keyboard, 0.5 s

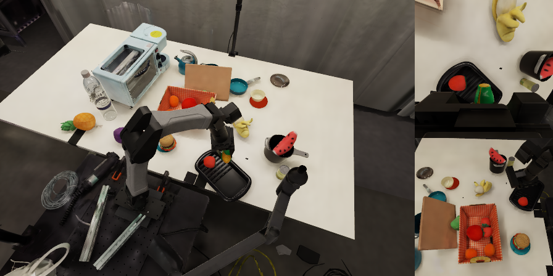R 74 797 421, 25 97 5, 97 -25 0, 39. Camera 918, 0 84 54, 100 0 0

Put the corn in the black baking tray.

> d12 f37 s43 k1 e14 j3 x6
